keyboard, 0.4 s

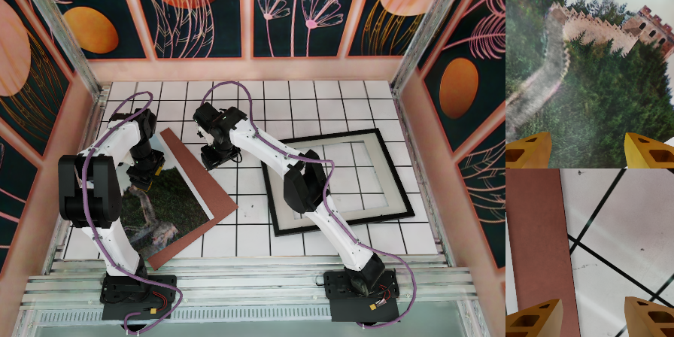R -108 880 532, -22 97 11, 80 12 59, 40. L -307 883 470, -5 99 -10, 33 11 94, 46. Camera 948, 0 87 50, 100 0 0

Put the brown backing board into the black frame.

R> a18 f36 s15 k1 l1 x1 L> a34 f2 s31 i2 q16 z12
